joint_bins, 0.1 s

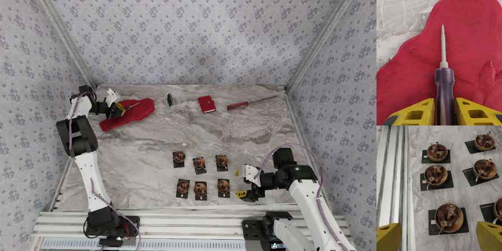R joints 0 53 37 -66 -51 -80, 139 -173 134, 8 77 -63, 99 -11 -1, 66. L joints 19 147 125 -55 51 67, 544 370 41, 40 -67 -63, -82 -57 8, 17. Camera -82 12 868, 54 1 -84, 3 -100 1

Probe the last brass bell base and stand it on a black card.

128 128 128 127 128 128 185 128 128 128 128 128 128 0
